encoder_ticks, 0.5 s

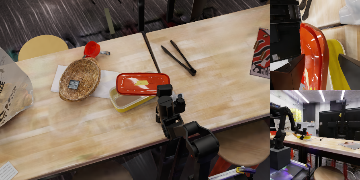R joints 4 103 36 43 15 99, 445 -16 78, 90 -21 -39, -37 13 -92, 49. Camera -187 300 1292, 49 -15 -86, -32 -95 -1
2091,3215,2452,2539,2223,3175,49

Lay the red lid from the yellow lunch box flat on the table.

2092,3215,2452,2549,2228,3175,9
